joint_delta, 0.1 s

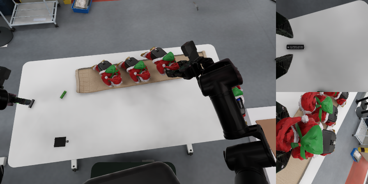R joints -43 -29 26 -86 -9 61 42, 633 -194 142, 50 44 -74, 66 -75 0, 48. L joints -38 48 -17 -67 -7 67 -59, 490 554 61, 27 -6 -96, -23 -97 -1, 39. Camera 152 -10 922, 41 -2 -91, -1 -100 1

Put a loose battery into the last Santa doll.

R508511499538505458491457 L500498499501500499500501
